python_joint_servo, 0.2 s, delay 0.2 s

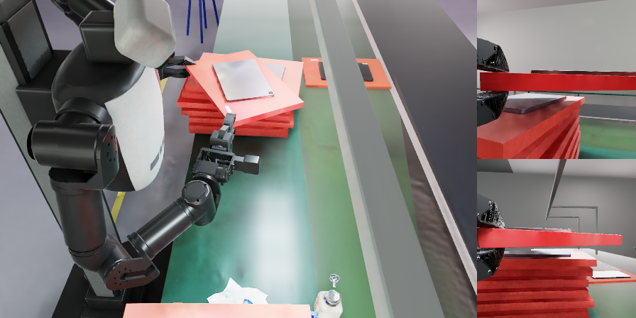R joints -3 -14 43 -112 -106 32 -12, 268 235 270, 19 98 -1, -1 -1 -100, 21. L joints 103 31 37 -109 -37 -16 67, 92 547 270, 99 13 -2, -2 0 -100, 21. Camera 341 -747 1013, -4 73 -68, 100 6 0
right.servo_j([-0.046, -0.243, 0.743, -1.960, -1.849, 0.562, -0.212])
right.gripper.move(0.021)
left.servo_j([1.794, 0.543, 0.643, -1.910, -0.651, -0.271, 1.165])
left.gripper.move(0.021)

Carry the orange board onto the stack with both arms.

right.servo_j([-0.207, -0.134, 0.873, -1.780, -1.854, 0.525, -0.183])
right.gripper.move(0.000)
left.servo_j([1.768, 0.577, 0.661, -1.771, -0.581, -0.341, 1.197])
left.gripper.move(0.000)
